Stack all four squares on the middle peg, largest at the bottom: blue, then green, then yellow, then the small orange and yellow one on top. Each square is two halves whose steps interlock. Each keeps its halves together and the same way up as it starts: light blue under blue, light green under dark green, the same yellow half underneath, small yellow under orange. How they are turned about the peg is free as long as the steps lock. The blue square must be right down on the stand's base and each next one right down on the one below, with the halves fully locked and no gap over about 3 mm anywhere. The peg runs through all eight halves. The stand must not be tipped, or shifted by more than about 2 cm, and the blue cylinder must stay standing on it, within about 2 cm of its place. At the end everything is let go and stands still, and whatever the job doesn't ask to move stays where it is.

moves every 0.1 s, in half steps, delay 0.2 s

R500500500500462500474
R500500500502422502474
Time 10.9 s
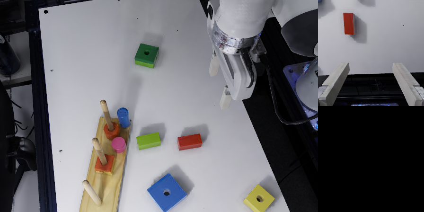C561 R534666355499600498481501598078e634539379

R500500500502390502486
R500500500502378502500
R498500498502372502500
R498498498501370504500
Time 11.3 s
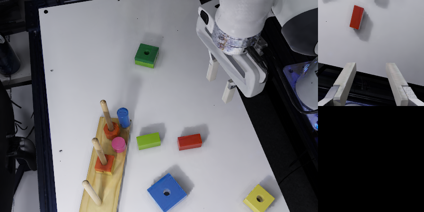C561 R535666355499600498447501584053e634539381

R497498497501370504500
R497496497501370504500
R495484495501408504500
R493472494500446502500
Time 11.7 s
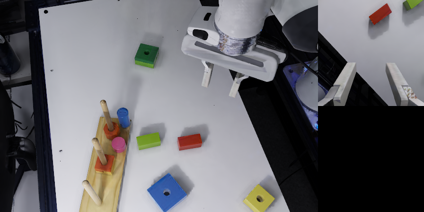C561 R535667355501600498406501533053e632539386

R484460470500470502500
R477450450498476502500
R469458427494470501500
R465468412492462500500
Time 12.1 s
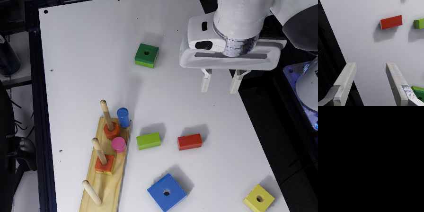C561 R534666353501600498400501504053e630539388

R469484419490466498500
R463498420491464496500
R455508418491462494500
R454510424491466496500
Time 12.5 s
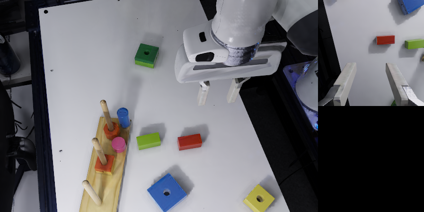C561 R531661342499600495401499487053e627538389

R444514420491464496500
R439514416491462496500
R443512426491466496500
R433512425491466494500
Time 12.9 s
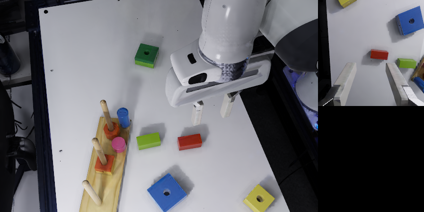C561 R527662332503599490405500469053e617537384

R426514426491462494500
R431512435493466494500
R421514441494464492500
R414514444494462492500
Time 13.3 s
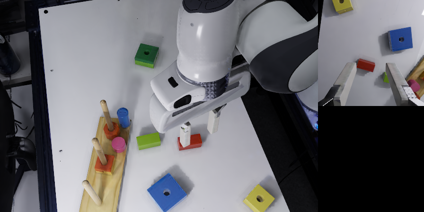C561 R519664322507599486412499452053e607537376

R421510451494464492500
R410512461494464492500
R405514468494462490500
R411512476494466490500
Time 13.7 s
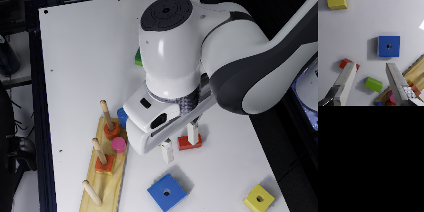C561 R509666315512598484422499437053e596540365

R403516484494464490500
R397520491492462490500
R408518491492464490500
R405520495492464490500
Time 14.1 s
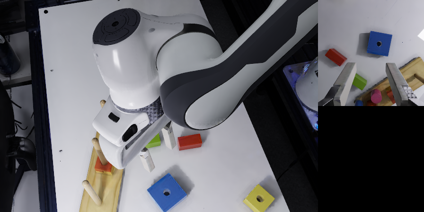C561 R498668313519597485435500424053e586545356

R402522498492462488500
R411520496492466490500
R406524499492464490500
R403528501492462488500
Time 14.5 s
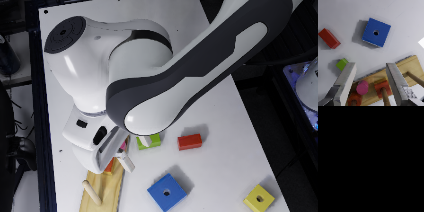C561 R486671315526596487450501413053e574553350

R414524501492464488500
R413532505494466488500
R416534508496468491500
R424534508495472493500
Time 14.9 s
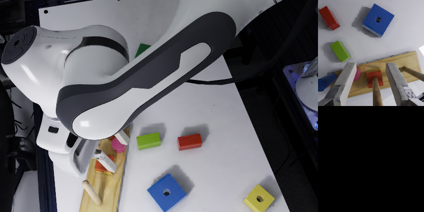C561 R475675317533594489466501406053e562564347

R439526507497478495500
R456526504499484496500
R470524504500488498500
R479520503500490498500
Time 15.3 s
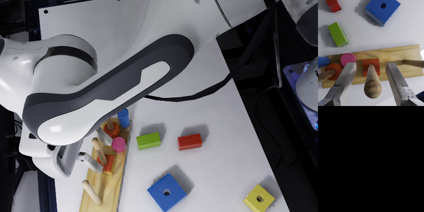C561 R467680318537592491477500403053e552575347

R483518502502490498500
R487514505502492498500
R489512504502494498500
R493512505
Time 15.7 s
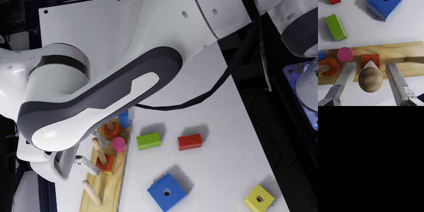C561 R464685318538592492480500402053e549581346

R497512505
R497508503
R495504505
R493500505
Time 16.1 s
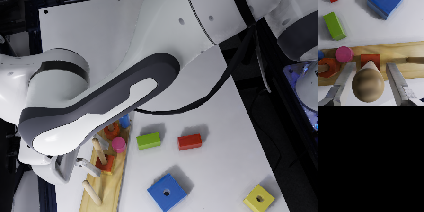C561 R465687318539592493481500402053e548582346

R493498505
R491498504
R491498504
R491496502
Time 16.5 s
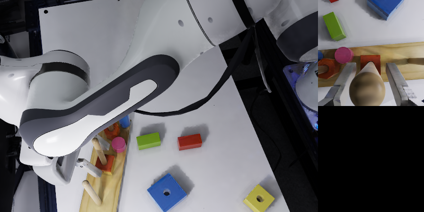C561 R465688318539592493481500402053e548583346

R491498502
R494498501
hold
hold
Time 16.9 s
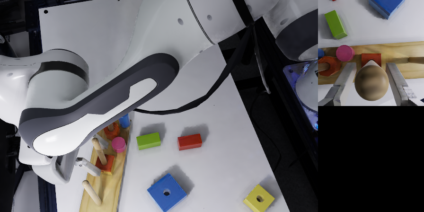C561 R464687319539592493482500402053e548583346

hold
hold
hold
hold
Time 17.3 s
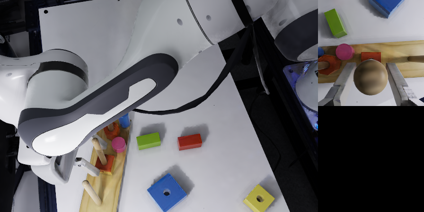C561 R464688318538592493482500402053e548583347

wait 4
R502502500
R502506500
R502510500
R502514500
R502512500
R500510500
R500506500
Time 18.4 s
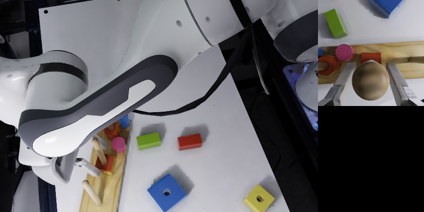C561 R464688319539592494483501402053e548584346

R498504500
R498504498
R498504498
R498504498
R498504500
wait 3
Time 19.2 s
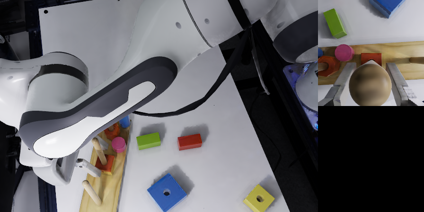C561 R464689318539592494483501402053e547584346

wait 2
R502506500
R502510500
R502510500
R502514500
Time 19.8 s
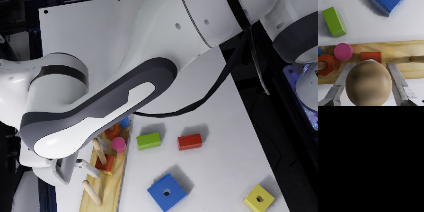C561 R464690318539592494483501402053e547584346

R502516500
R502518500
R502518500
R504518501
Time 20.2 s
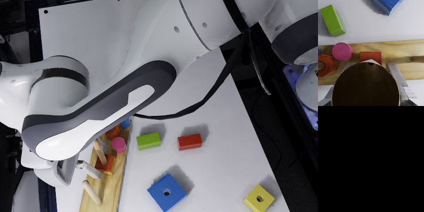C561 R464692318539592494482501402053e547585346

R504518501
R504516501
R502514500
R502512500
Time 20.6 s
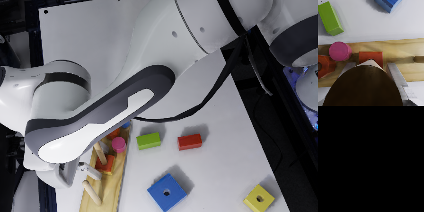C561 R464695318539592494482501402053e547586346

R502508502
R502504500
hold
hold
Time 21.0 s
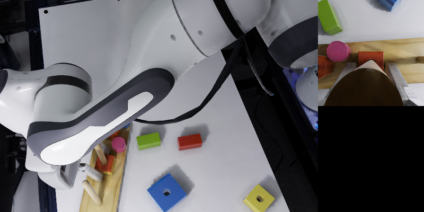C561 R464696318539592494482501402053e546587346

hold
R502500500498498500460
R502500500498498500460
R502500500498500500460
R502500500498500500460
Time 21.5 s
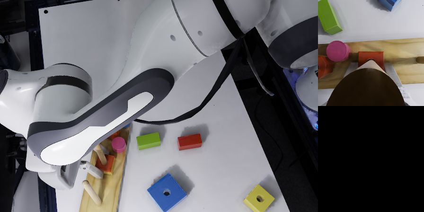C561 R464697318539592494483501401040e546587346

R502500500498500500460
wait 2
R506490501
R510480502
R510450502
R508422502
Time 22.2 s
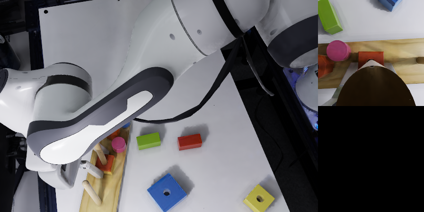C561 R464697319539592493483500401040e546587346

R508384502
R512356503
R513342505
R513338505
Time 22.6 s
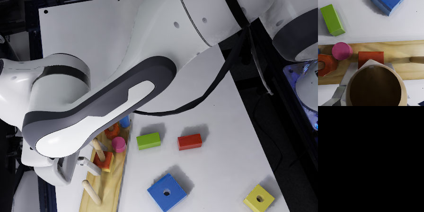C561 R464689318538592492484498401040e548583347

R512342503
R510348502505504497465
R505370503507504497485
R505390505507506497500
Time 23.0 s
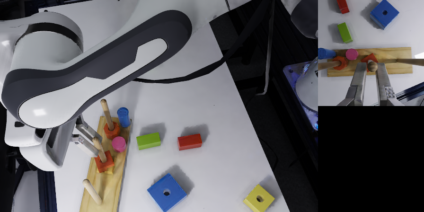C561 R465666319538592491485497401008e552574350

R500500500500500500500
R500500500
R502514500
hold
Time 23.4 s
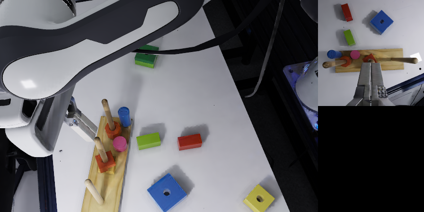C561 R465653319537592490485496401000e554570352

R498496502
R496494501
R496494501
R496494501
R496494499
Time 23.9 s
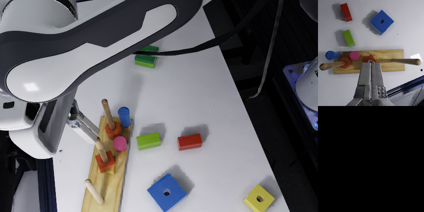C561 R465655319538592490485496401000e554570352

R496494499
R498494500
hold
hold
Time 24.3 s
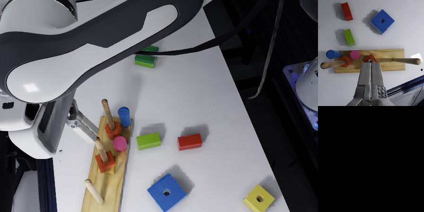C561 R465655319538592491486496401000e554570352

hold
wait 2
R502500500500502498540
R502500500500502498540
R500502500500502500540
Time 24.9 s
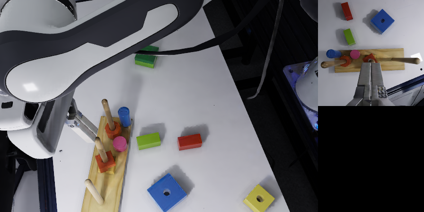C561 R465654319537592491486496401005e554570352

R498502500500502500532
R498502500500502500518
R498502498500500500507
hold
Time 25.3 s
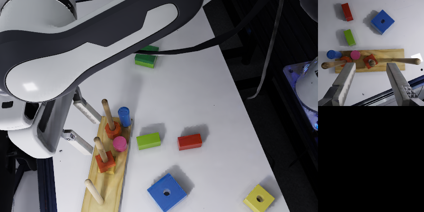C561 R465654320538592491486496401058e554570352

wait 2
R498510498506498499500
R496520499511494498500
R493544496511494498500
R487566493508494500500
R485578493506494499500
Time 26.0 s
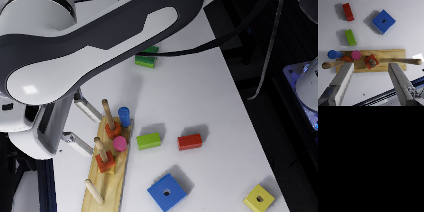C561 R465655320538592493486498401062e553571352

R482582496
R482586496
R484584496
R486576497
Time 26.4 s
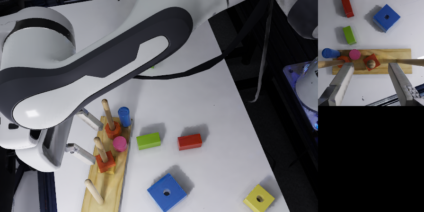C561 R465666319540592496488501401062e550577350

R490564500
R492552500
R491542502
R493534503
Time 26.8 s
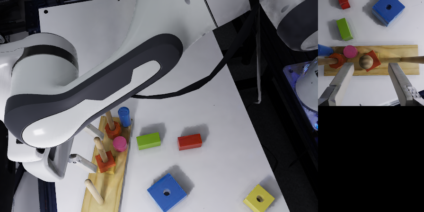C561 R464677318540592497488502401062e548581349

R493530503
R493526503
R495526503
R495526503497496503500
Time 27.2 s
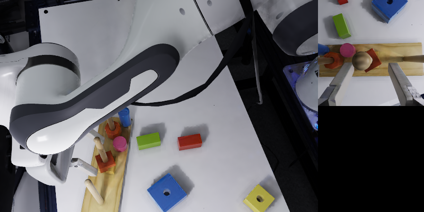C561 R463682318540592497488503401062e547583349

R495526503497496503500
R495520503
R497514503
R497510503
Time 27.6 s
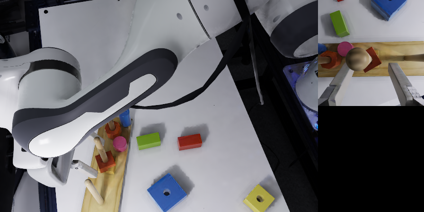C561 R463684318540592497487502401062e546584349

R497506503497496503500
R497506503497496503500
R499506504
R501506504
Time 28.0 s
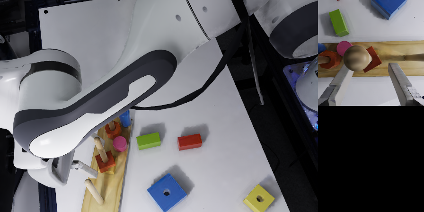C561 R463685318539592497487502401062e546585349

R503504505
R505502503
R506498501
R504494501
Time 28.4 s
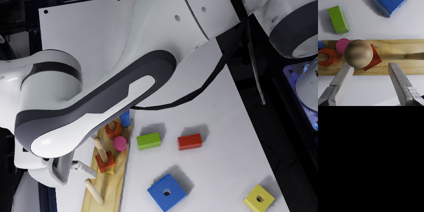C561 R462686318538592497489501401062e546585349

R504492501
R504492501
R504492501
R502496500
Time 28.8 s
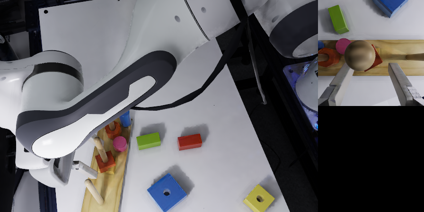C561 R462687318538592497489501401062e546585349

hold
hold
hold
hold
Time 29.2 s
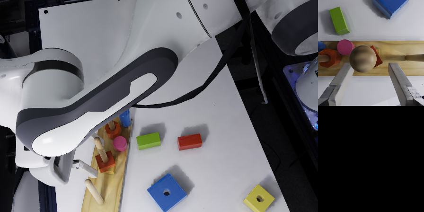C561 R463686318538592497489501401062e547584349

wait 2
R500506498
R502512498
R503514497
R505518497
R505520497
R505520497
R505520497
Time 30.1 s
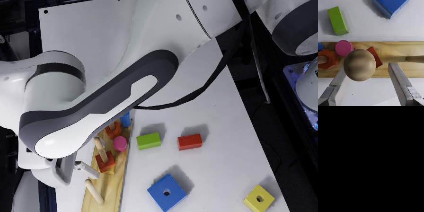C561 R463687318538592496489501401062e547584349

R504520499
R504520499
R502518498
R504520499
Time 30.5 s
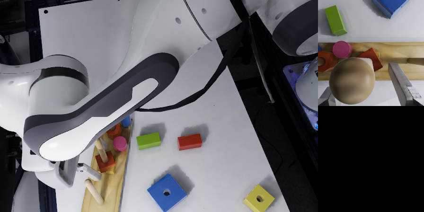C561 R464690318539592496489501401062e547584349

R504520499
R502516500
R500512500
R498506500
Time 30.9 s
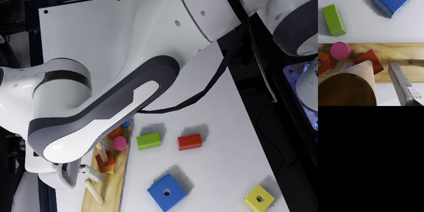C561 R465692318539592496489500401062e547584349

R498504500
R498504500
R498504500
R498504500
R498504500
R498504500
R498504502
R498504502
R497504503
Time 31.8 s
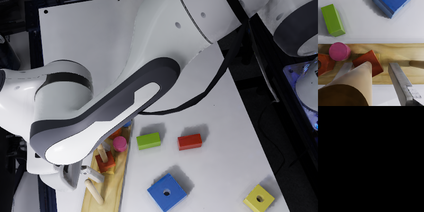C561 R465692317538592496489501401062e547584348

R498504502
hold
hold
hold
hold
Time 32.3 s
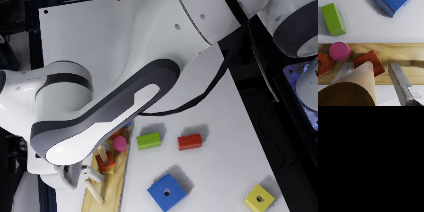C561 R465693318538592497489501401062e547584348

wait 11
R499500504
R496500507498500498500
R493500511
R493498513
R493498513
R495496513
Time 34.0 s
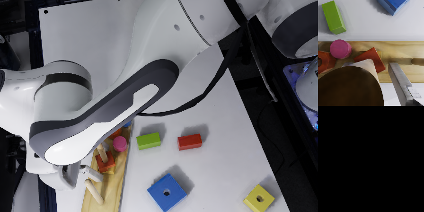C561 R464693318538593497489501401062e546585348

R495496513
R497496512
R497496512
R497496512
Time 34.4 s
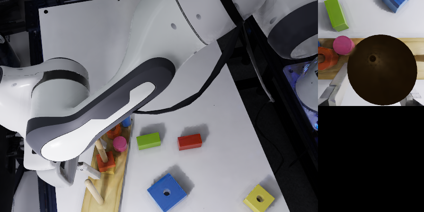C561 R463693320538593497489501401062e546586349

R497496512
R499496512
R500496508
R503496507
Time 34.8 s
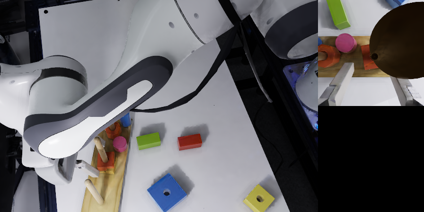C561 R462693321538593496489501401062e545586350

R503496505
R505496503
R505496503
R503496503
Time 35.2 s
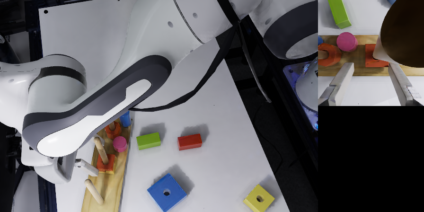C561 R462693322538592496489501401062e545587350

hold
hold
hold
hold
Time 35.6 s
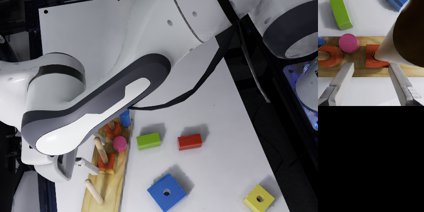C561 R462693322539592496489501401062e545587350

hold
hold
hold
hold
hold
